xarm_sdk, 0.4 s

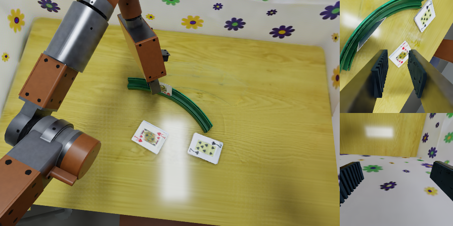R 381 -362 429, 29 1 -96, 96 1 29, 88. L 519 101 134, -43 -19 -88, -81 -35 47, 24. Camera 282 67 664, 29 -1 -96, -1 -100 1
right.set_servo_cartesian([381.4, -362.5, 428.8, 163.1, -0.6, 90.8])
right.set_gripper_position(850)
left.set_servo_cartesian([518.7, 101.0, 134.2, 151.8, 0.2, -66.6])
left.set_gripper_position(236)

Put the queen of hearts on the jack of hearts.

right.set_servo_cartesian([381.4, -362.5, 428.8, 163.1, -0.5, 90.9])
left.set_servo_cartesian([527.9, 93.7, 127.6, 157.6, 0.3, -75.9])
left.set_gripper_position(232)
